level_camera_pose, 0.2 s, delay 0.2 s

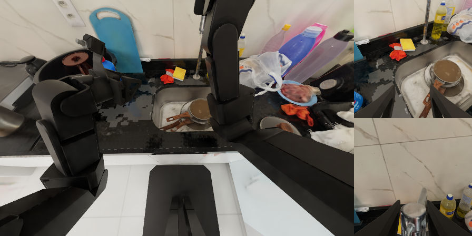R 96 70 434, 3 14 99, 100 8 -4, 33. L -144 217 263, 44 40 80, 87 1 -49, 45. Base. Camera 477, -1 87 50, 100 1 0
R524518358503514599600508496033 L464554316544540580587501451045 B500500500

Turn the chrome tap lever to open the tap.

R526519359477512597596517521023 L464554316544541580587501451045
